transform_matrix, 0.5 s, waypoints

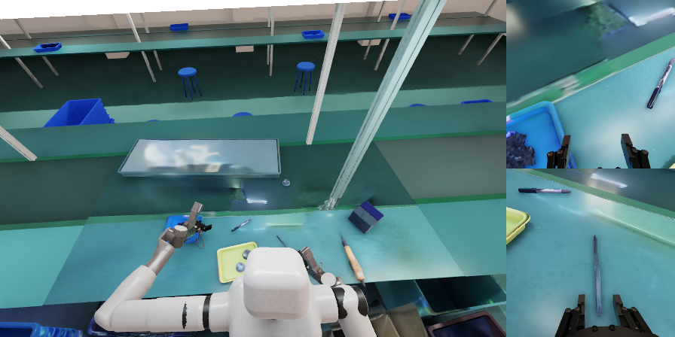R 295 -173 22, 72 47 -50, 54 -84 0, 35. L 458 319 132, 58 -29 -76, -44 -90 0, 63. Camera -92 43 1219, 66 -2 -75, -6 -100 -3
right matrix: 0.424 0.545 0.723 0.295 0.272 -0.838 0.472 -0.173 0.864 -0.003 -0.504 0.022; gripper: 0.035
left matrix: 0.686 -0.445 0.576 0.458 -0.338 -0.896 -0.289 0.319 0.644 0.004 -0.765 0.132; gripper: 0.063

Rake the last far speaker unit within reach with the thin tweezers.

right matrix: 0.422 0.546 0.724 0.296 0.274 -0.837 0.473 -0.173 0.864 -0.001 -0.503 0.008; gripper: 0.034
left matrix: 0.688 -0.451 0.569 0.458 -0.344 -0.893 -0.291 0.319 0.639 0.005 -0.769 0.132
